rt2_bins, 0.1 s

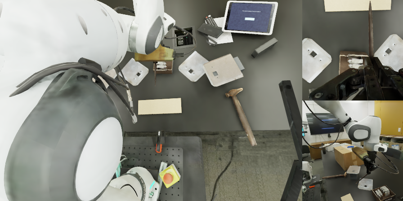R 534 -77 293, -1 11 -99, 1 99 11, 10. Camera 147 -203 954, 28 20 -94, 3 -98 -20

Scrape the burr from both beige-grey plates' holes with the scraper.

0 130 117 126 128 127 140 255
